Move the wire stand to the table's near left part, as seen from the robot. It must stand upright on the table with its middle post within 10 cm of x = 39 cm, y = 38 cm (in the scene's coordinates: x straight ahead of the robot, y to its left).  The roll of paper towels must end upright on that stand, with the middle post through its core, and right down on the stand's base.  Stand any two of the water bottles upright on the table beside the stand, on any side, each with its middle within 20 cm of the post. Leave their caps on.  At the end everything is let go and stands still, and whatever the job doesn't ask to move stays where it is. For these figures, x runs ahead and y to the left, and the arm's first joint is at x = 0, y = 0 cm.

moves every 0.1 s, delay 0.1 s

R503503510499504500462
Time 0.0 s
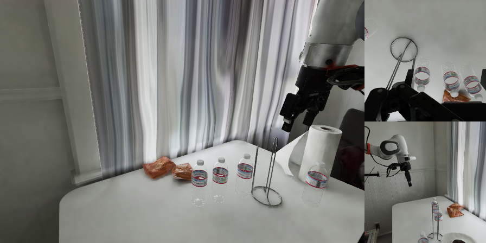C517 R579542369497599515410504456088e667478275

R506505520498508501462
R511509533497513501466
R512510543496516502475
R511510545496516502485
R509509547496517502494
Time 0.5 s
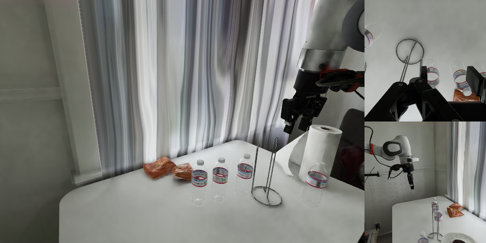C517 R583545376498599513406503466052e664477278

R508508549496518501500
R508508550496519501500
R509509551496519500500
R510511552496519500500
R510512553496519500500
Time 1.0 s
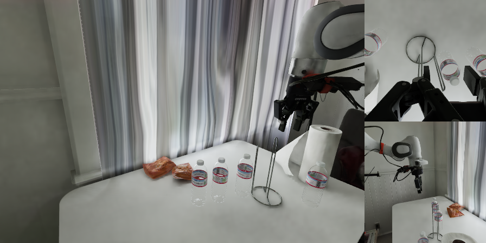C517 R588550392498600507401499488050e657473288

R510515552496519499500
R510518551496519499500
R510521549497519499500
R507526540498515499500
R504528531499510499500
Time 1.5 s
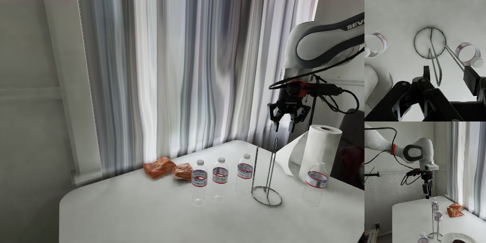C517 R593558407499600501401499511050e651471302

R502527522500507499500
R501522516500505499500
R501514512501504499500
R502511509
R502509507
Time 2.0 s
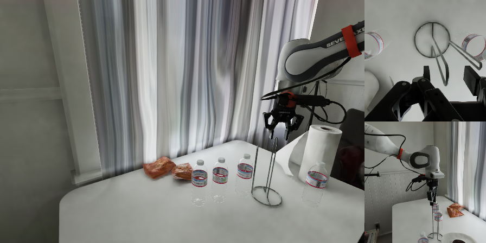C517 R594567413500600498402500518050e648472310

R502509506
R503510504
R503511504
R503511503
R503510503
